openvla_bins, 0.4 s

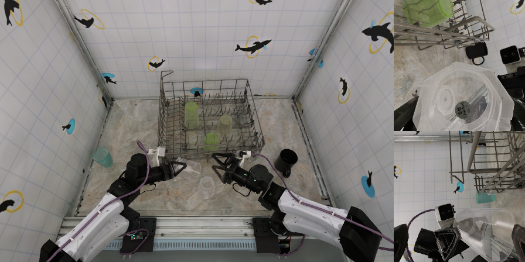R 71 121 820, -82 -41 39, 7 61 79, 95. L -69 146 842, 84 -16 52, 47 -29 -84, 71. Camera 971, -2 -57 -82

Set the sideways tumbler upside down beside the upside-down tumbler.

128 128 128 128 128 127 254 122 135 131 158 107 175 176
